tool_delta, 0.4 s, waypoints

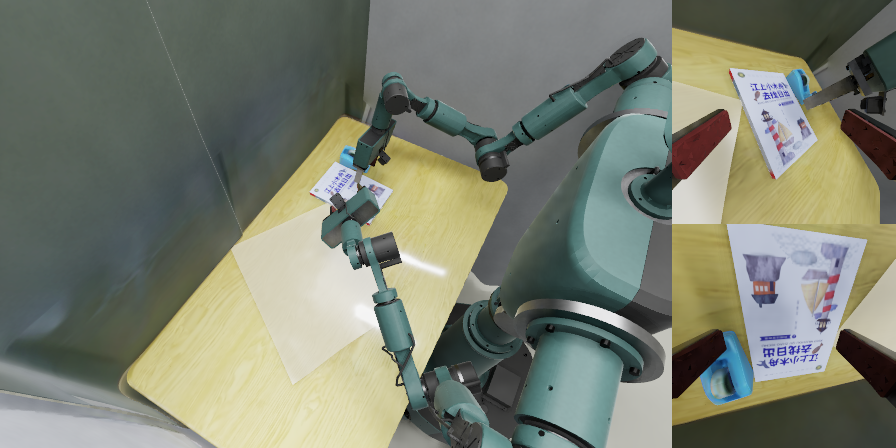R 83 885 709, -18 97 -16, -50 -22 -83, 86. L 25 850 584, -4 50 86, 74 -57 36, 86. Camera 967, 0 86 51, 100 0 0

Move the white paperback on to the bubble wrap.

R500497502500500500475 L497497506501495497461
